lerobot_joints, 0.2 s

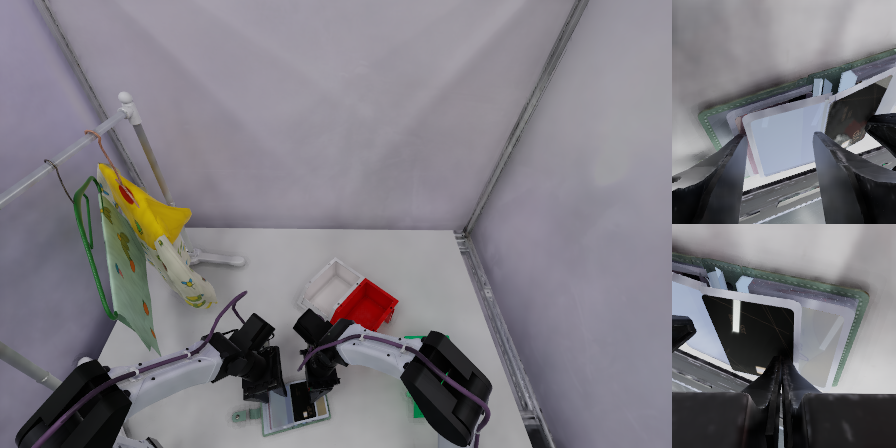R joints 49 107 65 -37 -17 39, 165 -3 30, -10 33 -94, 19 -92 -35, 0. L joints -37 88 42 -28 14 -49, 170 89 29, 6 -36 -93, 17 -92 36, 44. Camera -59 -36 893, 68 -3 -73, -1 -100 3
{"right_j1.pos": 49.2, "right_j2.pos": 106.8, "right_j3.pos": 64.6, "right_j4.pos": -36.8, "right_j5.pos": -16.5, "right_j6.pos": 39.2, "right_grip.pos": 0, "left_j1.pos": -37.0, "left_j2.pos": 87.8, "left_j3.pos": 41.9, "left_j4.pos": -28.2, "left_j5.pos": 14.0, "left_j6.pos": -49.2, "left_grip.pos": 52}

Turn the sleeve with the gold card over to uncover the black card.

{"right_j1.pos": 49.1, "right_j2.pos": 107.3, "right_j3.pos": 64.6, "right_j4.pos": -36.1, "right_j5.pos": -15.2, "right_j6.pos": 39.1, "right_grip.pos": 0, "left_j1.pos": -35.1, "left_j2.pos": 84.2, "left_j3.pos": 38.5, "left_j4.pos": -23.4, "left_j5.pos": 19.0, "left_j6.pos": -48.8, "left_grip.pos": 52}
